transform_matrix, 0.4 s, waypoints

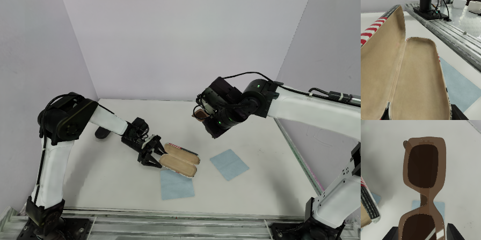R 269 -109 244, 58 14 -80, 55 -79 26, 46. L 254 79 60, -42 -86 -28, -91 42 6, 55. Camera -182 4 656, 76 1 -65, 2 -100 1
right matrix: 0.595 0.552 0.584 0.269 0.596 -0.791 0.141 -0.109 0.540 0.264 -0.799 0.244; gripper: 0.046
left matrix: -0.067 -0.905 -0.420 0.254 -0.279 0.421 -0.863 0.079 0.958 0.060 -0.281 0.060; gripper: 0.055

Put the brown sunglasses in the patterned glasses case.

right matrix: 0.271 0.851 0.449 0.192 0.789 -0.464 0.404 -0.055 0.552 0.245 -0.797 0.204; gripper: 0.042
left matrix: -0.068 -0.905 -0.420 0.254 -0.279 0.421 -0.863 0.079 0.958 0.058 -0.281 0.060; gripper: 0.044
